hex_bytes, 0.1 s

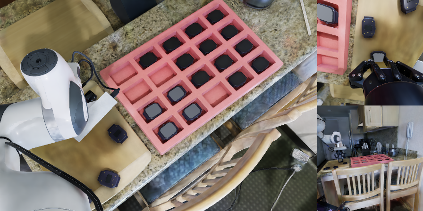R -226 804 256, -1 100 -3, -65 -2 -76, 42. Camera 848, 0 94 35, 100 0 0

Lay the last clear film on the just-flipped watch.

800800800800800800A96
